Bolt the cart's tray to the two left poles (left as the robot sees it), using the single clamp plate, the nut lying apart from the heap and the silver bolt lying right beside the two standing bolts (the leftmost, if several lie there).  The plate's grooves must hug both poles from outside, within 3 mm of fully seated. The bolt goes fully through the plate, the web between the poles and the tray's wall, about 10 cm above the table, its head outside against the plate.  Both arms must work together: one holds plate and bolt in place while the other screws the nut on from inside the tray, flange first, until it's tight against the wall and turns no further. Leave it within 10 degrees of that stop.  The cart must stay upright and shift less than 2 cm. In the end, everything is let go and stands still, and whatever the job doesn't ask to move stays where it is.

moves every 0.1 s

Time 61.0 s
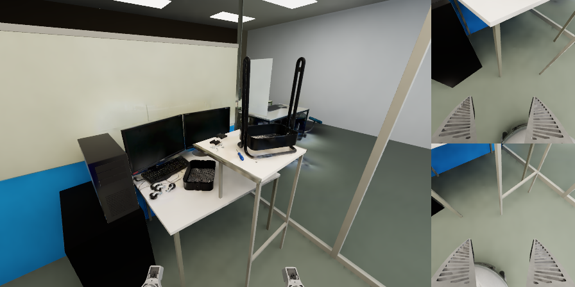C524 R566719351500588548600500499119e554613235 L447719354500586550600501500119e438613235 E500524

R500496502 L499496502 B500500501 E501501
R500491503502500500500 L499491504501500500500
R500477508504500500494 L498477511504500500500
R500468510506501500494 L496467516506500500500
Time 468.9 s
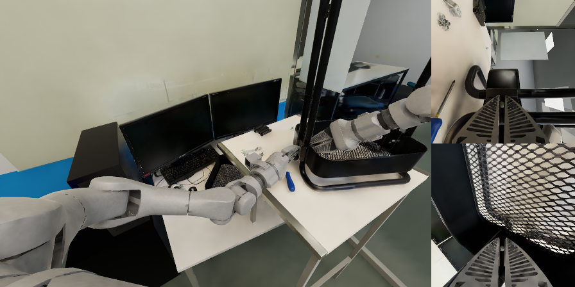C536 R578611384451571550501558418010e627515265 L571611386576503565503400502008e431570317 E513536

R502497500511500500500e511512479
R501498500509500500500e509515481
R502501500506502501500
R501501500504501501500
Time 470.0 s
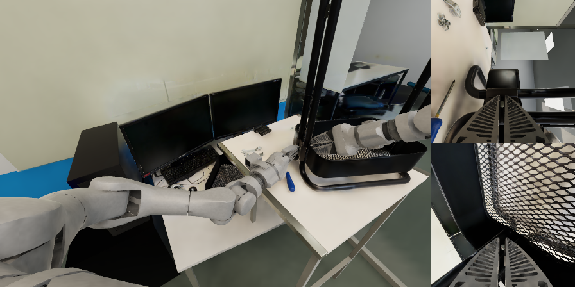C536 R578610385451563560501569428011e630520258 L571611386576503565503400502008e431570317 E513536

R498501499 L503500499
R498501499 L503499499
R498501498 L502499498
R498501498 L502500498
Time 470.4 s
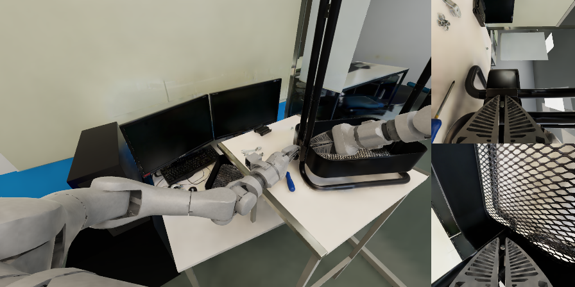C536 R578610385451563560500570428011e630520258 L571611386576503565503400502008e432570317 E513536

R498501498500500500490 L502500498
R498501498500500500490 L502500498
R498500499500499500494 L502499498
R498500499500499500494 L502499498
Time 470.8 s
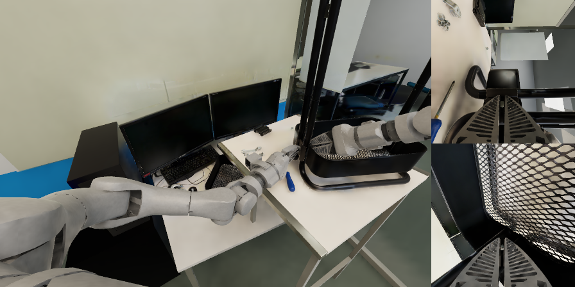C536 R578611385451563560500569428007e630520257 L571611386576503565503400502008e432570317 E513536

R499500499500499500494 L502500498
R498500499 L503500498
R496500499 L504499498
R496500499 L504499498
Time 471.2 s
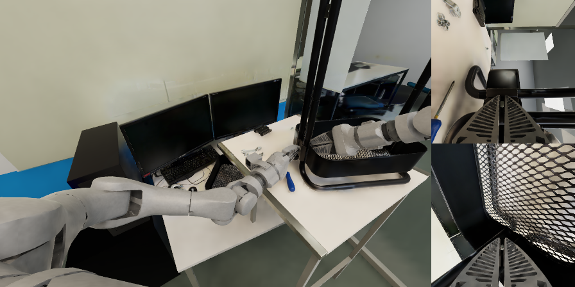C536 R578611385451563561500570428007e630520258 L571611386575503566503400502008e432571317 E513536

R495500498 L505500498
R495500498498499500494 L505500497
R495499498497499500494 L504499497
R494499499494499500494e498500507 L504499497
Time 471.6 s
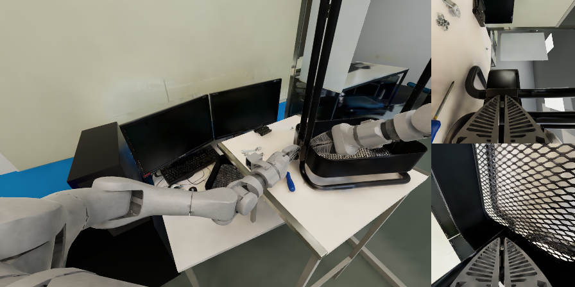C536 R578611385452565559501567426007e630519259 L571611386575503566503400502008e433571317 E513536

R494498499491499500494e496499511 L504499497
R494499499489499501494 L504499497
R493498499488499500494 L503499497
R493498500488499500494 L503499497
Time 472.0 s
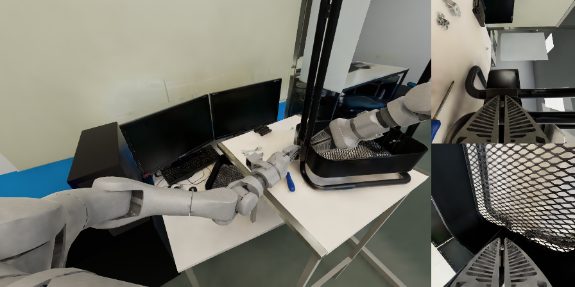C536 R579611385453574548501554416007e627518265 L572611386575503566503400502008e433571317 E513536

R493498500488499501494 L503499497
R493498500489499501494 L503499497
R493498500489498501494 L503499498
R493498501488499501494 L503499498
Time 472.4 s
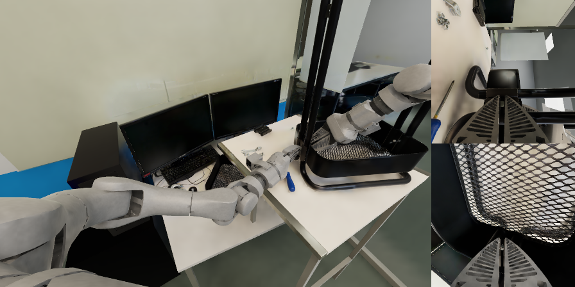C536 R579611385452581534501539408007e623518274 L572611386575503566503400502008e433571317 E513536

R492498501488499501494 L503499498
R492498501490499501494 L503499498
R493499501491499501494 L503499498
R492499501493499501494 L502499498
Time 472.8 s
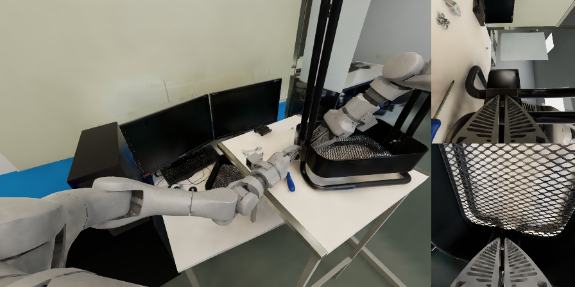C536 R579611385452585522501525403007e617521282 L572611386575503566503400502008e433571317 E513536

R492499501495500501494 L502499498
R492499501 L503499498
R492499501 L503499498
R492498500 L503499498
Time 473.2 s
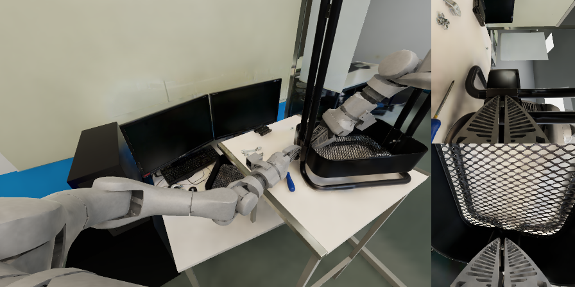C536 R579611385453586519501522403007e615522284 L572611386575503566503400502008e433571317 E513536

R493498500 L503499498
R493498500 L503499497
R493498500 L503499497
R493498500 L503499498
R493498500 L503499498
R493498500 L503499497
R493498500 L503499497
R493498500 L503499498
R493498500 L503499498
R493498500 L502499497
R493498500 L501499497
R494498500 L500499497
R495498501 L499499498
R495498501 L498499498
R496498501e498494502 L497499498
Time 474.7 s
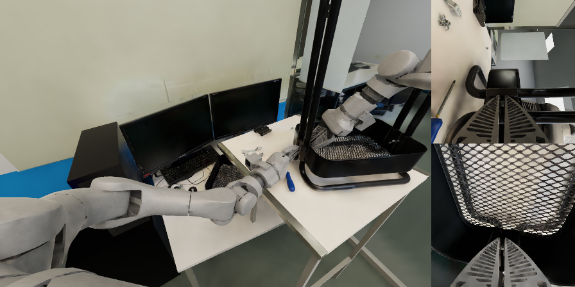C536 R578611385452586519501522402007e615522285 L571611386576504565503400502008e432570317 E513536

R497498501500500501514e497493502 L497499498
R498497501501499500506 L497499499
R500498501 L496499499
R502498501 L494499500
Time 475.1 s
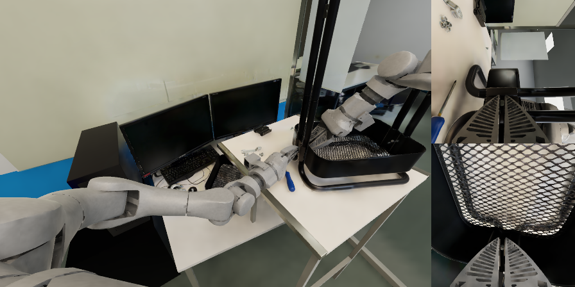C536 R577611385451585519501522403009e615521285 L570611385576504565503400502008e430570316 E513536

R509498502 L492499500
R514498502 L491500500
R512500501501501498500 L489500497500500500505
R508499500502502496500 L487500495500500500505
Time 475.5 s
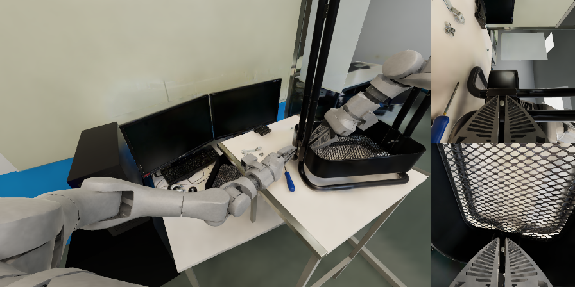C536 R580611385452585520502524403010e615521284 L566611384576503565503400502010e427569316 E513536

R508497500502502494500e502472493 L485499494
R506495501502502496500e499478497 L489500497
R501491504503501496500 L489500497500499500507
R504494502503502494500 L487499495500499500507
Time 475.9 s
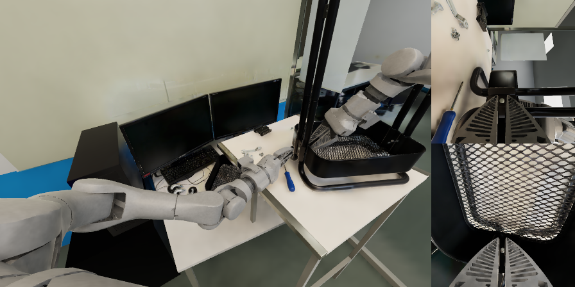C536 R581610384458588523501526404010e616513282 L563611382576504565502400503015e423569314 E513536

R506495501504503493500 L485500494
R505495501503502495500 L489500498e489502493
R506495501502502495500 L489500498500499500507e489502493
R508496501503502494500 L487502494500500501507
